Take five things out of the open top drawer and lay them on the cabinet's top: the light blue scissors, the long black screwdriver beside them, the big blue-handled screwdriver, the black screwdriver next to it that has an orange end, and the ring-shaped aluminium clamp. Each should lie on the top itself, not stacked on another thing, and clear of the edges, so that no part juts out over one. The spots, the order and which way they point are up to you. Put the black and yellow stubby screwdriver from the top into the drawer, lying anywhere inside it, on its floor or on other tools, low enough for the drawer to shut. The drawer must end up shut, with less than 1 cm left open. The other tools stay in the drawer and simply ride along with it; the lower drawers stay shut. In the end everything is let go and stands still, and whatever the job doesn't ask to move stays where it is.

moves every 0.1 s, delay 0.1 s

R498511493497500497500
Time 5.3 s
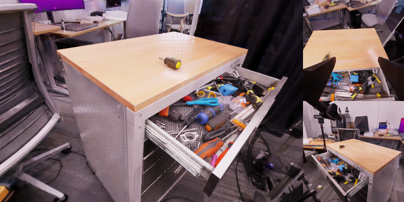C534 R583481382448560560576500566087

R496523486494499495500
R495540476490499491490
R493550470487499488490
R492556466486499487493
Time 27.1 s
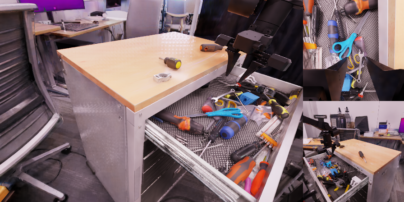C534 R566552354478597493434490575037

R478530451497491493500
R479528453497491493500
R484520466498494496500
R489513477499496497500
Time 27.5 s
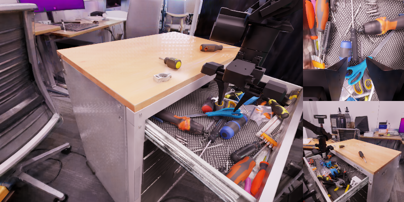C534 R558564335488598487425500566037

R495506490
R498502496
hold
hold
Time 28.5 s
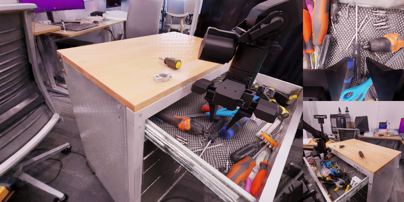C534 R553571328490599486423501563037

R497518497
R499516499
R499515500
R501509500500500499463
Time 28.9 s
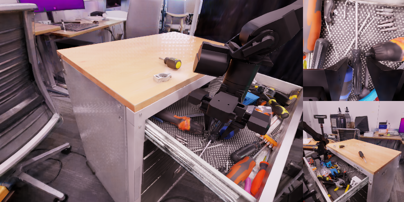C534 R551578326489598486423501563037

R502504501500500499463
R501501502500500500478
R501501501500500500485
R501501500501500499485
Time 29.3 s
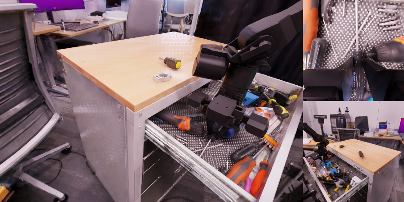C534 R551580326489598485423501564016

R501501500501500499485
hold
hold
hold
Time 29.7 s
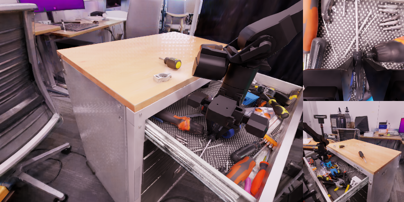C534 R551580326490599486423501563016

hold
R501488501
R501475501
R503464510500500502490
R505461520501501503490
R511460538503501504490
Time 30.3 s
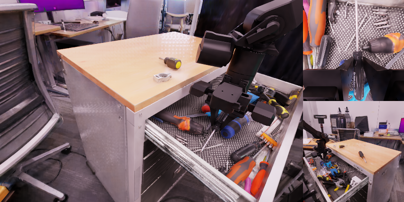C534 R552571330490599487423501564016

R515459548504501505490
R517461556505502505490
R516463557505502505490
R513468560505502505490
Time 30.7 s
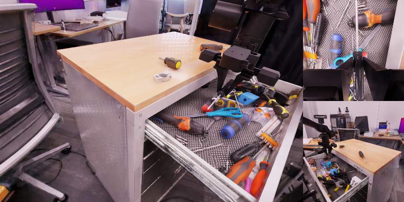C534 R558556349484598492425493566016

R511471562504502505490
R508478564504502505490
R506483566504502505490
R504488566505502505490
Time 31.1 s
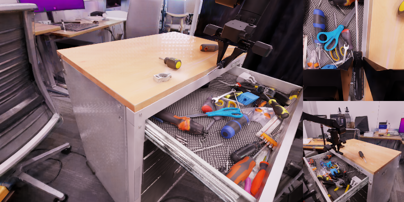C534 R563546375478598498428485568016

R503489564505502505490
R502491547503501504490
R501493532502501503490
R498496514
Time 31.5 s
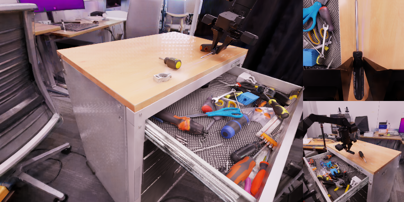C534 R565544396473596503431478569016

R498498504
R499499499
R498498500
R498498500
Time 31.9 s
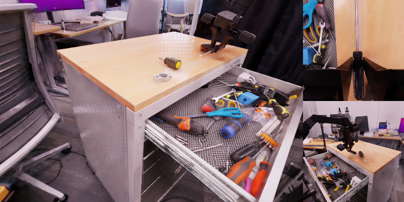C534 R565543399472596504431477569016

R499498500
hold
hold
hold
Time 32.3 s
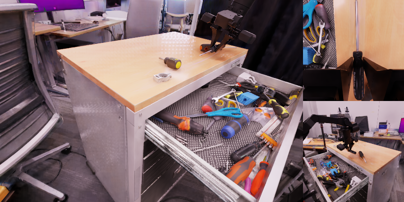C534 R564543399472596504432477569016

hold
R500506500
R500513501
R500516500
R500515500
R500508500500499500522
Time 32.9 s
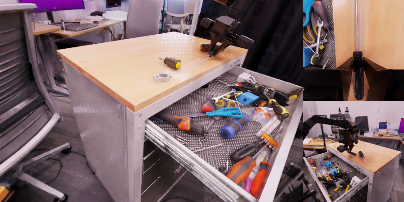C534 R564547399472596504431477569016

R500503500500499500522
R499500499500500500520
hold
hold
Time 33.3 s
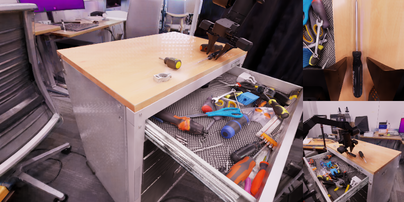C534 R564549399471596504431477569038

hold
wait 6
R501488499
R502475499
R505475480498500500500
